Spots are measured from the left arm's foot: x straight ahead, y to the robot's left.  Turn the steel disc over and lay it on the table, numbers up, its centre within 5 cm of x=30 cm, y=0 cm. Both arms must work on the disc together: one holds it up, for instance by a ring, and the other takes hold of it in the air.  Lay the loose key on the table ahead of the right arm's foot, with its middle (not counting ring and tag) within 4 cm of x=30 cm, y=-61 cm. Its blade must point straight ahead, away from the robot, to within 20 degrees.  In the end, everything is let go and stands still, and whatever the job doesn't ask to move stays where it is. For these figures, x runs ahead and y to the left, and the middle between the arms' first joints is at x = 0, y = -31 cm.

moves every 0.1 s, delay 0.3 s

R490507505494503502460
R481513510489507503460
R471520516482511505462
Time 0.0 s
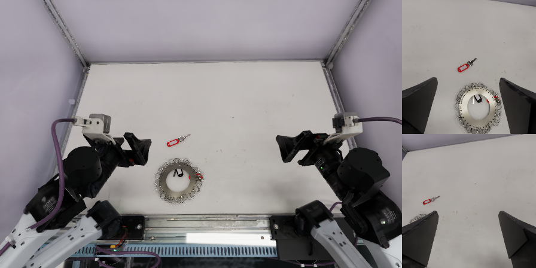C561 R560641329471519594593530522088 L451650329530526592594473477088

R474522523480518505488
R492508521487521506493
R492503520489522508500
R486501518489520510500
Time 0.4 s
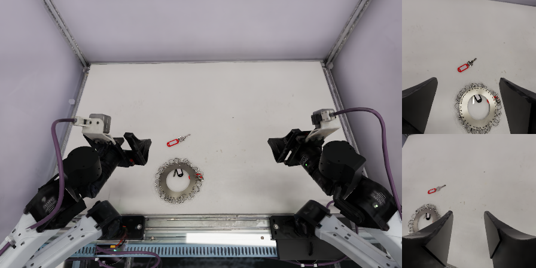C561 R548650331470536588593533519039 L451650329530526592594473477088

R486497513492515509500
R481506516488515507500
R479511515486516507500
R484502512490514507500
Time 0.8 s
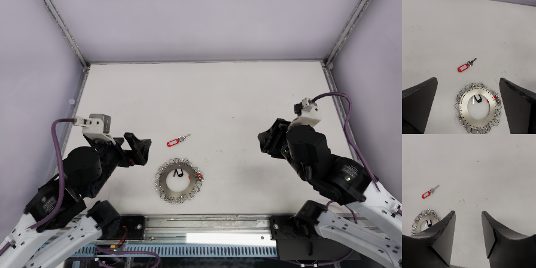C561 R543654337482548586593538498038 L451650329530526592594473477088

R479503514489514508500
R478511513486515507500
R482503510490512506500
R477507512487513507500
